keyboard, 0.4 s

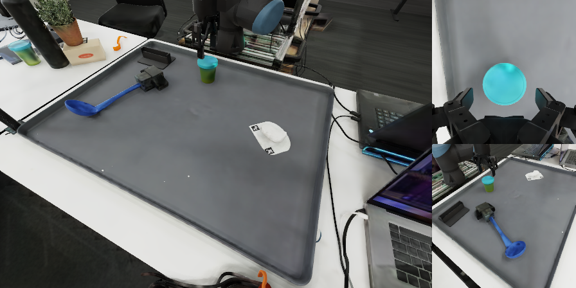R -23 297 607, 0 100 0, -42 0 -91, 85. Camera 412, 2 81 59, 100 -2 0

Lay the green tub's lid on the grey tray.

> d1 f21 s1
